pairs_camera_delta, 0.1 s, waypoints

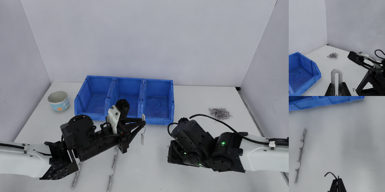R 96 191 655, -34 22 92, 93 24 28, 3. L -13 82 587, 83 -33 45, 55 54 -63, 12. Camera 706, 2 -76 -65

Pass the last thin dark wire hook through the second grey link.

R: position x=-26 y=-85 z=-56 rotation rx=+27.4 ry=-9.0 rz=-8.0 grip=-2 | L: rotation rx=+0.1 ry=+0.6 rz=+0.1 grip=-4
